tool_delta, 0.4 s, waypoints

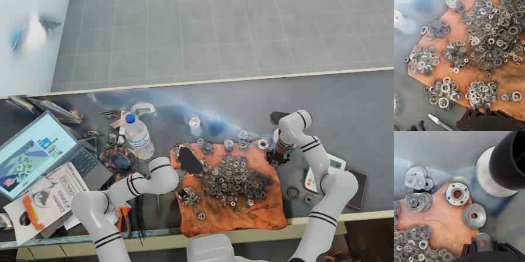R 286 1084 438, 1 100 0, 99 0 -16, 31. L -83 1040 308, 7 99 14, 60 7 -80, 15. Camera 1128, -2 88 47, 100 2 0

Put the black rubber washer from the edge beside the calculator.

R472541493500500512490 L500500500500500500501
